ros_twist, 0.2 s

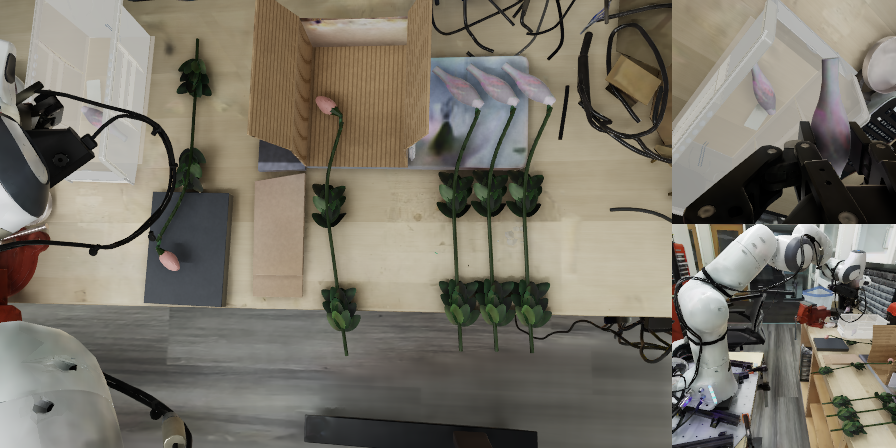R 675 517 185, 17 30 -94, -61 78 14, 29. Camera 469 -8 865, 12 15 -98, 2 -99 -15

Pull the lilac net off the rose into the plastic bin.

twist: {linear: {x: 0.057, y: 0.004, z: -0.142}, angular: {x: -0.14, y: -0.30, z: 0.26}}
gripper: {position: 0.029}
